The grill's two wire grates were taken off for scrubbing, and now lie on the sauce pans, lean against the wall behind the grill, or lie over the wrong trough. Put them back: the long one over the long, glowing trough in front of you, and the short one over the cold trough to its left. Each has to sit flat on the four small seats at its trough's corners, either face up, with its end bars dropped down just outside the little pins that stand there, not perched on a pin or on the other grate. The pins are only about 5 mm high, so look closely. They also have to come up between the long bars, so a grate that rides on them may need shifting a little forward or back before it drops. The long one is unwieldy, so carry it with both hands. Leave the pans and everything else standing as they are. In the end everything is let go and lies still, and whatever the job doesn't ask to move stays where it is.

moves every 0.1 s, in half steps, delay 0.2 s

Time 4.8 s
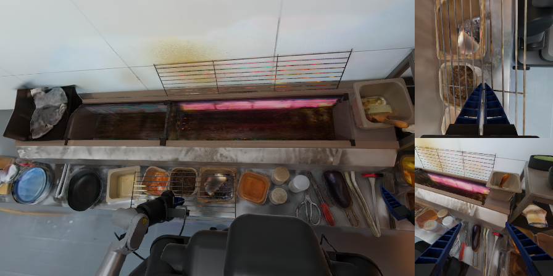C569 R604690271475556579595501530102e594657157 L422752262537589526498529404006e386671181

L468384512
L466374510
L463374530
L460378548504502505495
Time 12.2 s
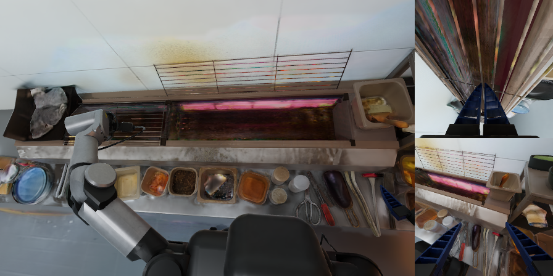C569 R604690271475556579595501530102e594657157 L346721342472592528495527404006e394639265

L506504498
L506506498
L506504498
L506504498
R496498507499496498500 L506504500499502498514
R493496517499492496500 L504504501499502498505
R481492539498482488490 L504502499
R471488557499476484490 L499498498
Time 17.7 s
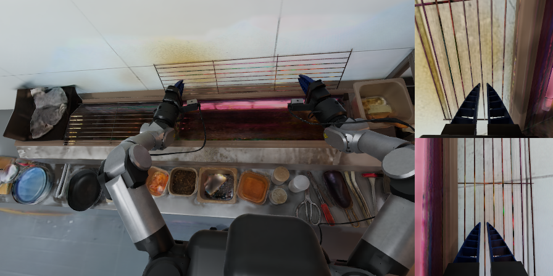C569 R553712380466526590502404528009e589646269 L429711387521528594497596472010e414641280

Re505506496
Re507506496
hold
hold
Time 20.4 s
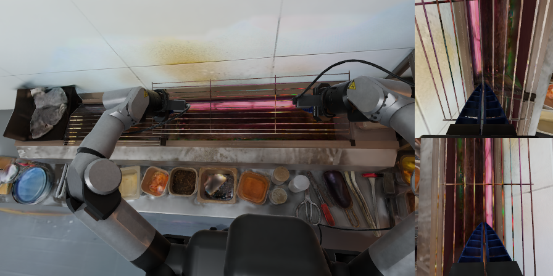C569 R548702340462588528506472596004e581611260 L425702349517595526494528404004e411617267

R523544478471500500497 L520546477471500502497
R536546489485500500497 L534548488486500502497
R534534494e521534506 L532532495
R522520497e523522499 L520520498e499510504
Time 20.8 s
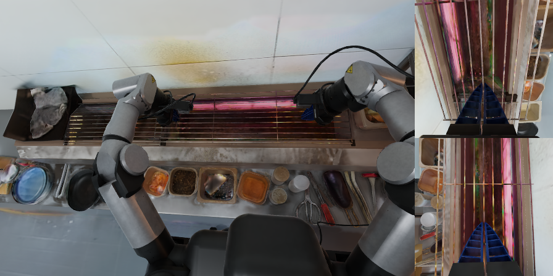C569 R551711333461592504506498600004e576621269 L427712342516599501493502400004e419627278

R511506501 L509506503e494508502
R503498503 L503500503
R501496504 L499498504
R501496504 L499498504
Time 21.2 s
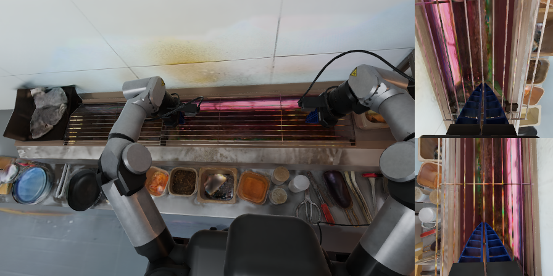C569 R554715332461592502506500600004e579625270 L431716341515599499493500400004e420629279

R501496504 L501496504
R501496504 L501496504
R501496504 L499496504
R501496504
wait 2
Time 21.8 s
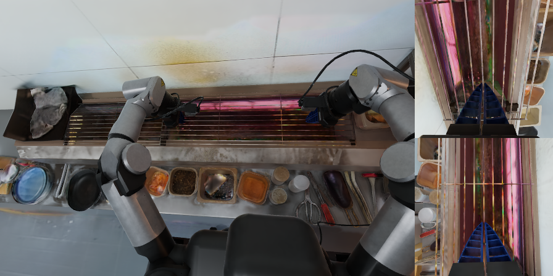C569 R554715332461592503507500600004e580625269 L431715341515599499493500400004e420629279

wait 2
R504510501 L502508501
R506518500 L504516501
R508528500 L506526500
R508530500 L508528500
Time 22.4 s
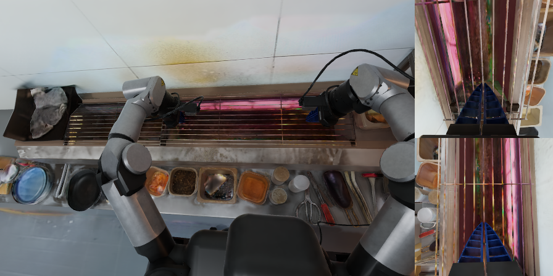C569 R555715333461592503507499600004e580626270 L431715342515599500493501400004e420629279

R506526498 L506524498
R503520497 L504518499
R501516498e509516502 L501514498
R501514498e511516501 L499512498
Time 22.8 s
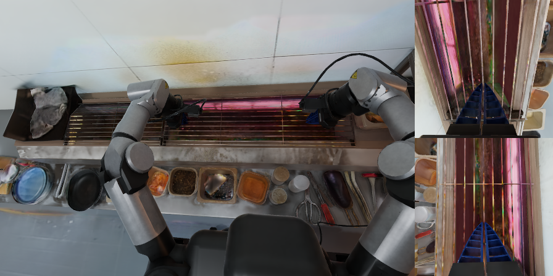C569 R556720333461592503507499600004e580629270 L433720342515599500493501400004e421631280

R499508498 L499508498e495514504
R501506498 L500506500e495514504
R501506496 L501504498
R501506496 L501504498
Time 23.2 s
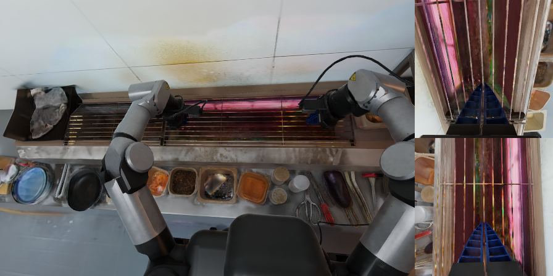C569 R556721333461592503507499600004e581630270 L433721342515599500493501400004e420632280

R501506496 L501504498
R501506496 L501504498
R501506496 L501504498
R501504496 L499504498
R501504496498500501514 L499504498498500501514
R501504496498500501507 L501504498498500501507
R499504498 L501504498
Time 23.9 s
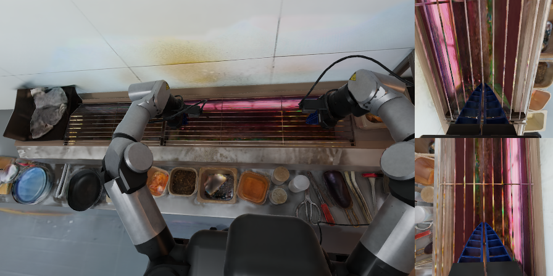C569 R556721333461592504507499600005e581630270 L432721342515599500493501400005e420633280

hold
hold
hold
hold
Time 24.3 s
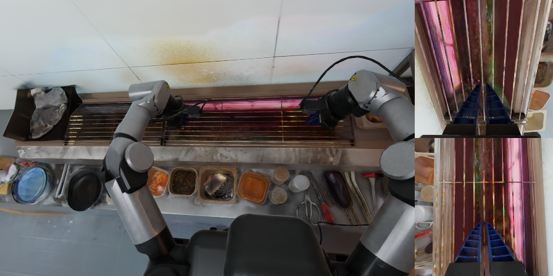C569 R557722333461592503507500600011e582631270 L432722342515599499493500400011e420633280

R500498500 L500498500
R502496499 L500496500
R506486500 L498486501
R508478500 L496476501
R519456494504502499512 L493452496504500499511
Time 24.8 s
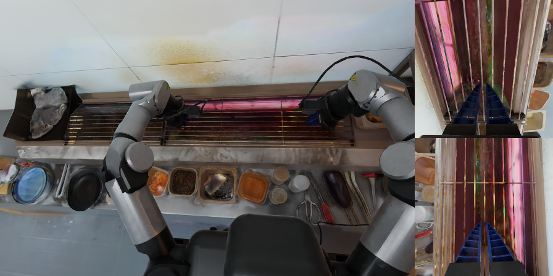C569 R556722333460592503507500600011e581631270 L432722342515599499493500400011e420633280

R529438487506502498512 L489432491506500498511
R530432468515500500540 L487424472515500500540
R526436448521500500540 L486428454523500499540
R517446445519500501540 L491440450520502498540e425438412
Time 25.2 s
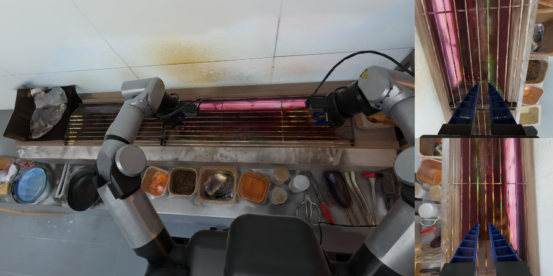C569 R560713331461592506507497600028e586624265 L431712340515599502493503400027e416626275

R510452457515500502540e555470421 L495450462516502497540e441466428
R506468473511500501537e538488447 L502464479511502497537
R502478485509500502521 L500476487508500498522
R500490492504500499507 L500488494504500499508
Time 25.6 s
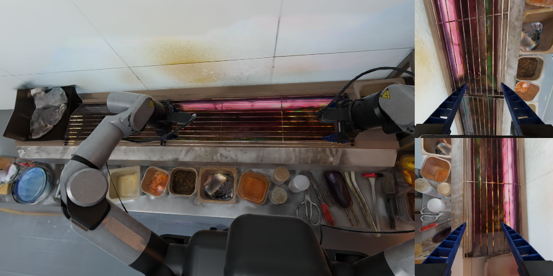C569 R564703322462591517507485599088e596614249 L428702331515598513493515401087e404615261

R503498497 L499494498
R502500499
hold
hold
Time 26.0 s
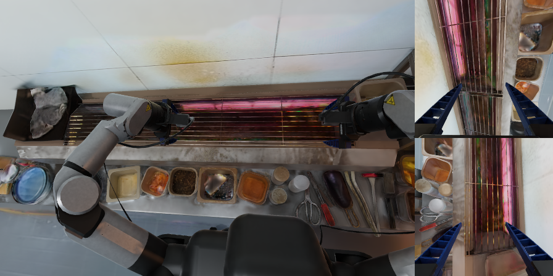C569 R564701320461590519507483598102e599613246 L429700330516597516493517402101e402614258

hold
hold
hold
hold
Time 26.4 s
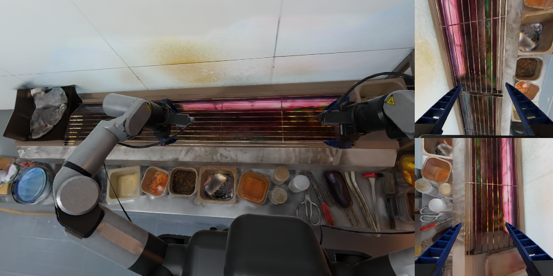C569 R564701320462590519507483598102e599613246 L428700330516597516493517402101e402613258

hold
hold
hold
hold
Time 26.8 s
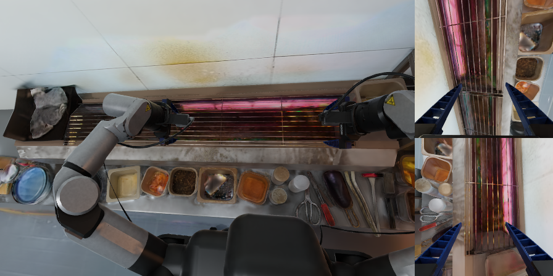C569 R564701320462590519507483598102e599613245 L428700330516597516493517402101e402613258

hold
hold
hold
hold
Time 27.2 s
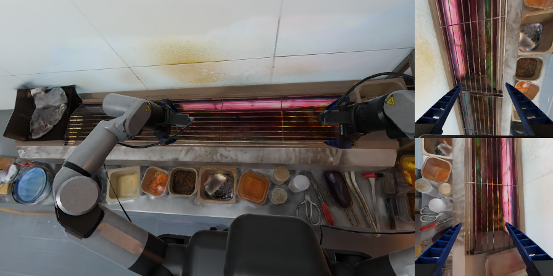C569 R564701320462590519507483598102e599613245 L428700330516597516493517402101e402613258

done
